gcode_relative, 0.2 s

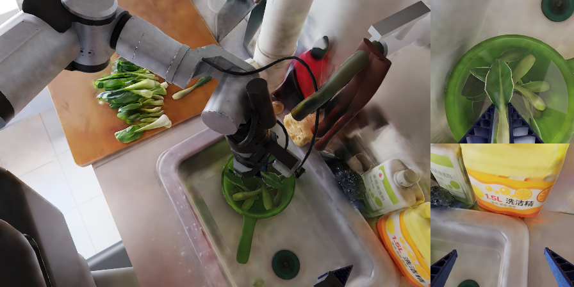R 437 -217 252, 80 13 -59, 17 -99 1, 103. L 422 80 111, 15 -42 -90, -93 -36 1, 17. Camera 227 -32 854, 17 30 -94, 87 -49 0

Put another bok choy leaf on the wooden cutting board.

T2 G91 G1 X-3.9 Y7.9 Z12.8 A-0.2 B1.8 C3.0 S12.8
